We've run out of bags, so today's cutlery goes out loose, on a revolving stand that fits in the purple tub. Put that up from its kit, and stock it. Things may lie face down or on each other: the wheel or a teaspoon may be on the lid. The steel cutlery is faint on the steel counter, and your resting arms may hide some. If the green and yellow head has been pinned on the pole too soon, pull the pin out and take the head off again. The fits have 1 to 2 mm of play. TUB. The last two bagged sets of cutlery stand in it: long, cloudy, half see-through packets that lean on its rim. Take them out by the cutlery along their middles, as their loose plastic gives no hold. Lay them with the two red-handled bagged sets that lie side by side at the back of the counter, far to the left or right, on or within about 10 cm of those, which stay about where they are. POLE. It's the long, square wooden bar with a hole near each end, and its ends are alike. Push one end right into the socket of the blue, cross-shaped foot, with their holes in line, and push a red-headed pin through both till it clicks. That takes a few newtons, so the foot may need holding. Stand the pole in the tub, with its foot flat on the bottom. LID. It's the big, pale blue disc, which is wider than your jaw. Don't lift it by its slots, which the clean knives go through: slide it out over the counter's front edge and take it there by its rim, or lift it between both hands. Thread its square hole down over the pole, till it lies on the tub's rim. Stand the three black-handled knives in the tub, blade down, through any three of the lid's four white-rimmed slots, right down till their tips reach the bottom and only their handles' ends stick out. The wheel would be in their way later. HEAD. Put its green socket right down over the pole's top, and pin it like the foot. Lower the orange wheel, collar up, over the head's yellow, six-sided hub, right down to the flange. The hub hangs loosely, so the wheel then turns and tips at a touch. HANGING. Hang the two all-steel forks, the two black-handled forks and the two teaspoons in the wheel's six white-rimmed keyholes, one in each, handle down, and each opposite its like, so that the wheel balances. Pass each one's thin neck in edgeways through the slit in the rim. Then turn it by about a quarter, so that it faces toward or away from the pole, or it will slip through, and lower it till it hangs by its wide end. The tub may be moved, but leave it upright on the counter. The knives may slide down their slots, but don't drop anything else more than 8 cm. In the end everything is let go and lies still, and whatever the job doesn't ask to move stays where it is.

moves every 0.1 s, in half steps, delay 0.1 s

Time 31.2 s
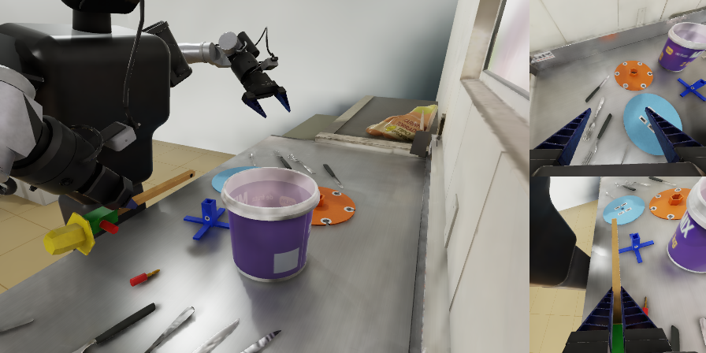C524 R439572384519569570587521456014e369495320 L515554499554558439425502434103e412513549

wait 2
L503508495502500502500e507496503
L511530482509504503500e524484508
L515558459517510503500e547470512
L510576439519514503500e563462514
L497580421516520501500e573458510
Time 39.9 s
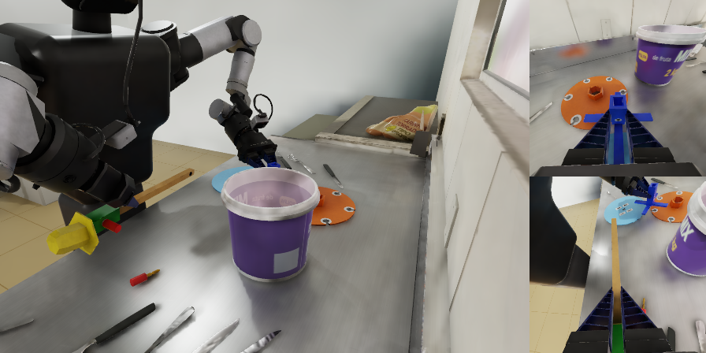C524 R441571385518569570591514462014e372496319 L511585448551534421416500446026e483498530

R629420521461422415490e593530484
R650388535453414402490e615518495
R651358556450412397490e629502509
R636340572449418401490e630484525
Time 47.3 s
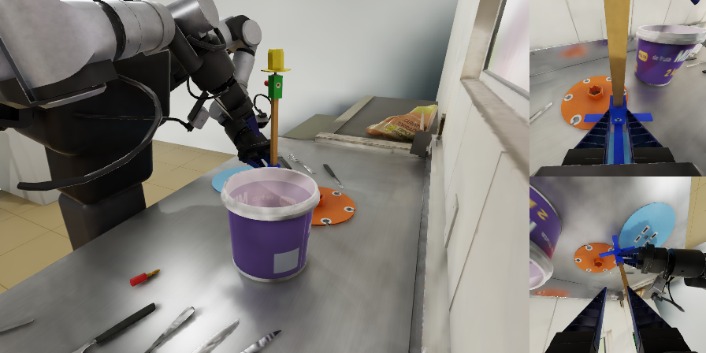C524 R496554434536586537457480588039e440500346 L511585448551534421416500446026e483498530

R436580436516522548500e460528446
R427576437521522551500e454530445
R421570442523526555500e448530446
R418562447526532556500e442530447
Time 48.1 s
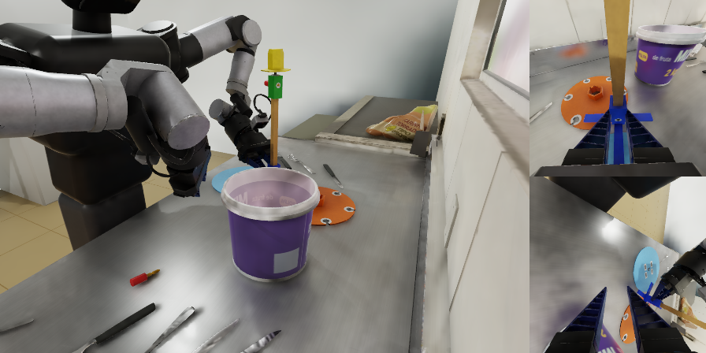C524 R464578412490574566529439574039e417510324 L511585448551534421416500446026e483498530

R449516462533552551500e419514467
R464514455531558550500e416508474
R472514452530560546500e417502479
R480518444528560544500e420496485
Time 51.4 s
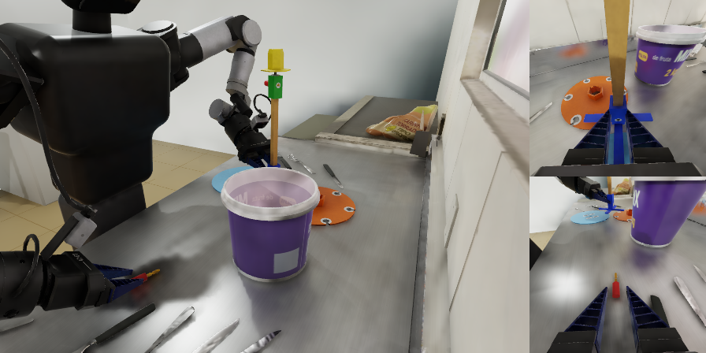C524 R444599364558545568576499436036e370506318 L511585448551534421416500446026e483498530

R496508503
R496510503
R498510502
R498510502
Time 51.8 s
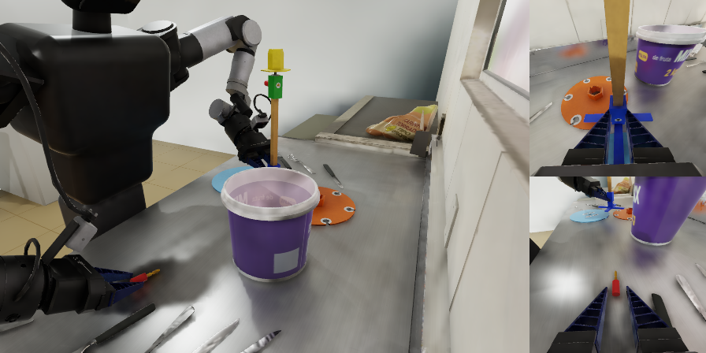C524 R444600364558545568576499436036e370507317 L511585448551534421416500446026e483498530

R498510502
R498508500
R498508500
R498510502
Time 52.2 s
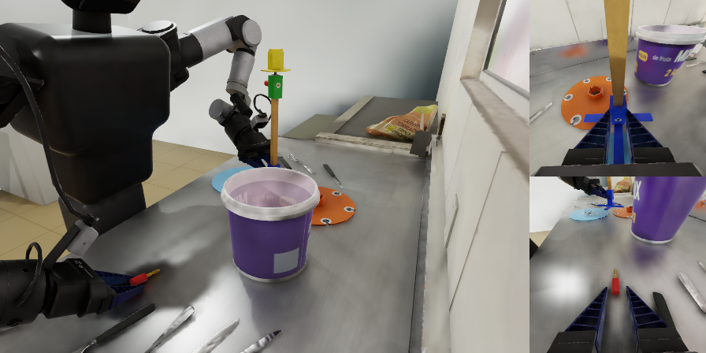C524 R444602364558545568576499436036e371509317 L511585448551534421416500446026e483498530

R496506503
R500500500
hold
hold
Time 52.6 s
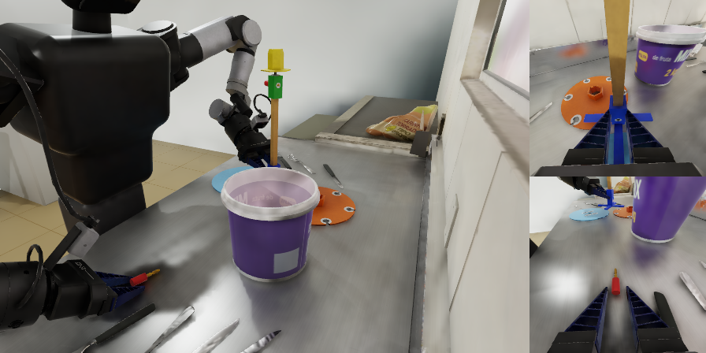C524 R444603364558544569576500436036e371510317 L511585448551534421416500446026e483498530

hold
R498502500
R498502502
R498502502500500500465
R498502502500500500465
R498502500500500500479
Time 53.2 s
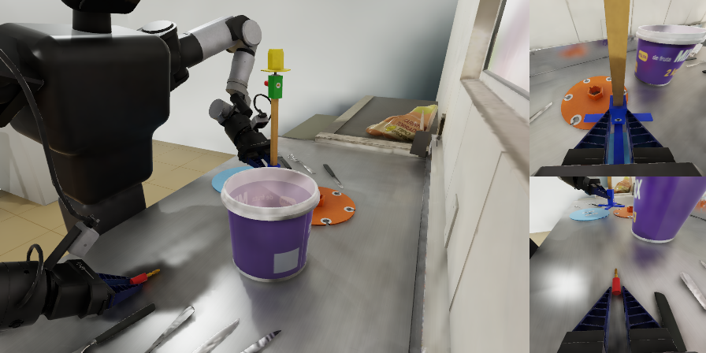C524 R444603364558544569577500436017e371509317 L511585448551534421416500446026e483498530

R498502500500500500488
R498502500500500500488
R500500500500500500488
R500470500
R498442500
R501426504
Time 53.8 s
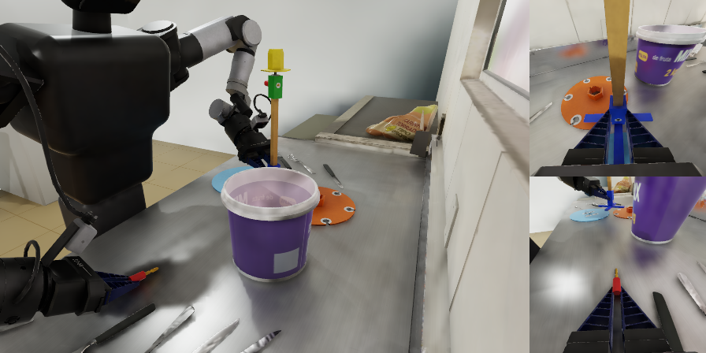C524 R444599364558545568576500435013e370507318 L511585448551534421416500446026e483498530

R501424506
R503454506
R503482506
R501494506
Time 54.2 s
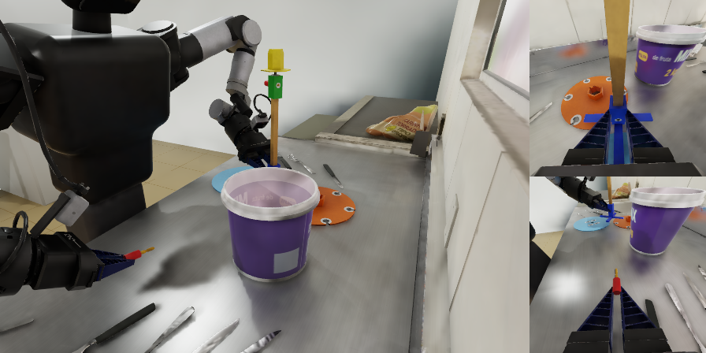C524 R444589364558545568576500435013e365498320 L511585448551534421416500446026e483498530

R501494506
R501496504
R502496502
R502496502
hold
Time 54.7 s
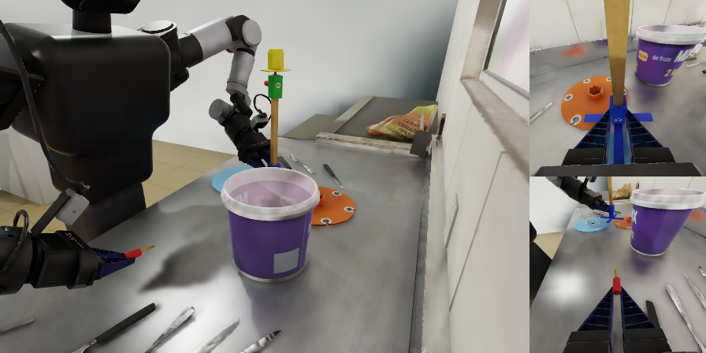C524 R444588364558544568576500436013e365498320 L511585448551534421416500446026e483498530

hold
hold
R506500511502496500490 L491500493500506500490
R510498523502492498490 L479500485500512500490
R512498524502492498490 L477500484500512500490
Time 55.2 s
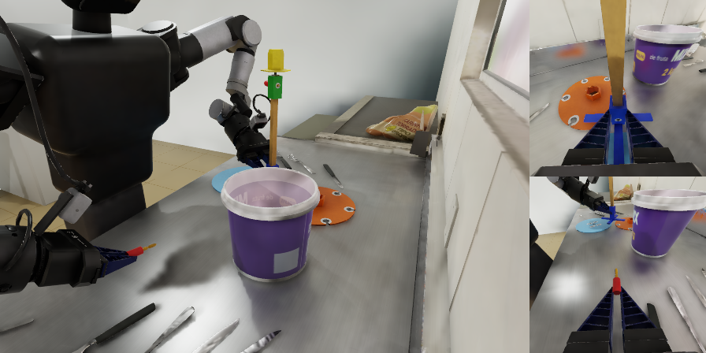C524 R444588366556544570578500437013e366499319 L509585447548534419414499449026e483498530

R514498524504492499490 L477500484500514500490
R514498522504492499490 L479500483500514500490
R512498520502492498490 L481500485500512498490
R512500522502492498490 L477500484500514500490
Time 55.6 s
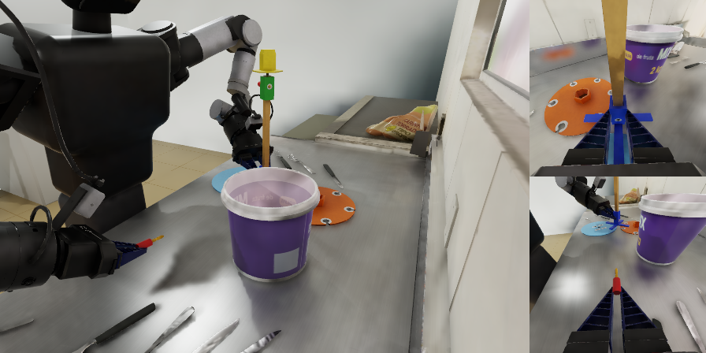C524 R447588371552541574582501442013e369502318 L504585444540534415410500457026e484498530

R514500524502492498490 L477500484500514500490
R514500522502492498490 L481498483500514498490
R514500520502492500490 L479500485500512500490
R514498520502492500490 L479500485500512500490
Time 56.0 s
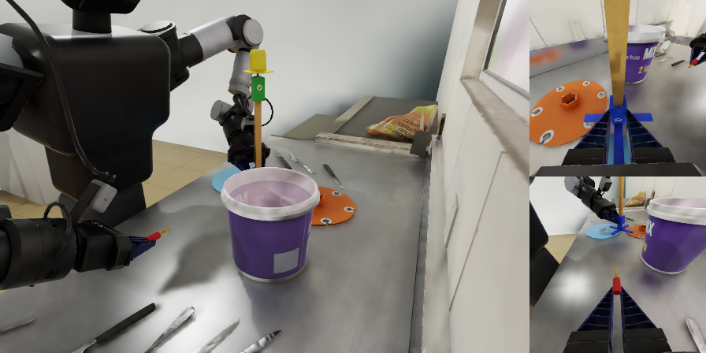C524 R449587376548540578585501447013e373504317 L499585440531534411406500467026e485498528

R514498522504492497490 L477500484500514500490
R512498524504492497490 L477500482500514500490
R512500524502492498490 L477500484500514500490
R514500520502492500490 L479498485500514498490
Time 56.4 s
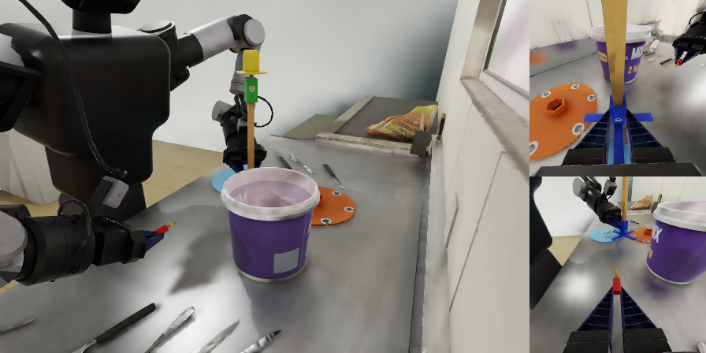C524 R452587382544537582588501453013e377507316 L494585437522534409403499476026e487498527

R514500520502492500490 L481500485500512498490
R514498522502492498490 L479500483500514500490
R512498522504492497490 L477498482500514500490
R514500522504492497490 L479498481500514500490
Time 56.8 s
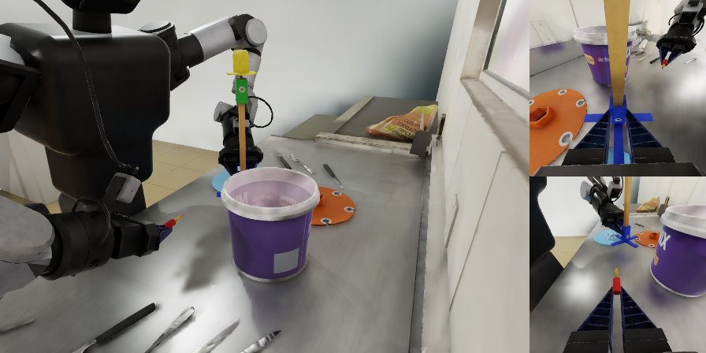C524 R454586386539535585591501458013e382510316 L489585434513534407401499486026e489498524

R514500520502492500490 L477498484500514500490
R512500520502492500490 L479500483500514498490
R512500520502494498490 L479500483500514498490
R510502523502494500490 L479498481500514500490
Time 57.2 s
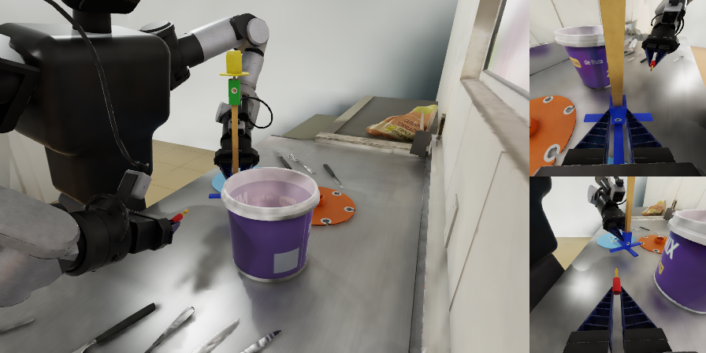C524 R457586391534533588593500464013e387512316 L484585430504534406400499496026e491498521

R512502522502494500490 L479498481500514500490
R511502518502494498490 L479498483500512498490
R509504517 L479498485500512498490
R509504517 L477498484500514500490
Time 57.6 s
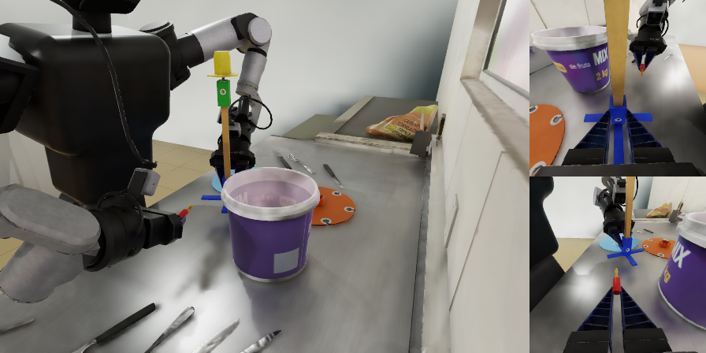C524 R459586396530531590595500468013e392515316 L479585427495534406400499505026e493497518

R507504517 L479498483500512500490
R507502515500498500490 L484498487500510498490
R506502513 L486498488500510500490
R506504511 L486498488500510500490
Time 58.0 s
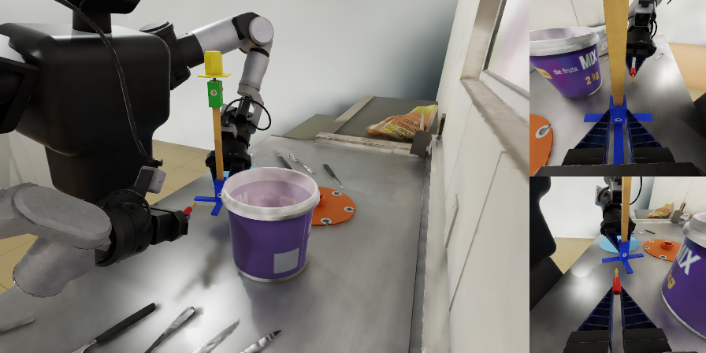C524 R460587399530531590595500469013e394516317 L475585424487535407401499513026e495497514

R504504510500498500490 L490500490500508498490
R502504510 L490500491500506498490
R503506506 L490498491500506500490
R503506506 L490498491498506500490
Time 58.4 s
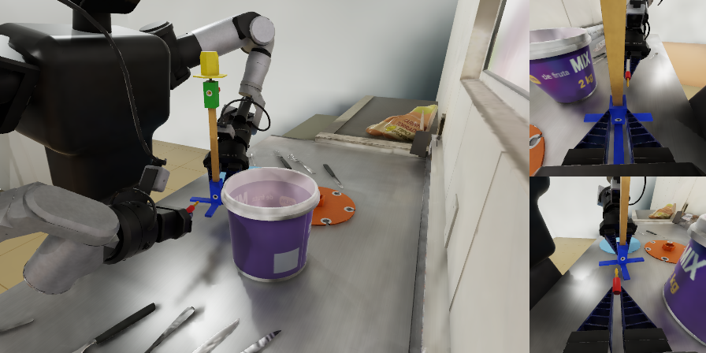C524 R461587401528531591595500470013e396517317 L472585423482535408402499519026e496497512

R503506506 L492498491498506498490
R501504506 L493500493500506500490
R501504506 L493500495
R499504506 L495498495500504498490
